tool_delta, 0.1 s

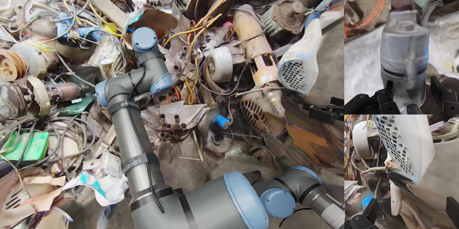R 484 485 82, -8 90 44, 98 0 18, 87. L -36 802 239, 0 100 -8, -97 -2 -22, 50. Camera 915, 9 99 9, 100 -9 0

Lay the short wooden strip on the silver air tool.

L500500500500500500499
